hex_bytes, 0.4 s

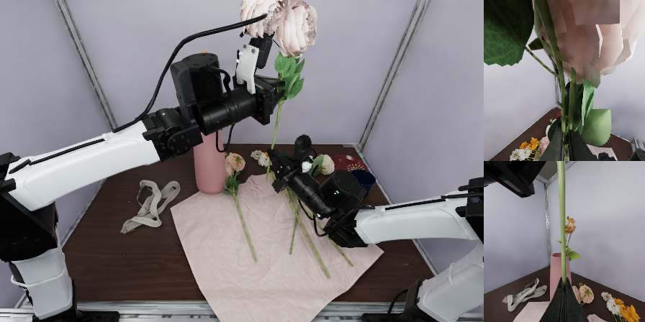R 78 353 455, -62 -32 72, 76 0 65, 2. L 86 179 453, 83 -12 55, 55 2 -83, 4. Camera 667, 0 64 77, 100 -1 0

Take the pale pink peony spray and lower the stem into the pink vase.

7F67EA7FC81F8157F5A2F80380A800800800800FFF
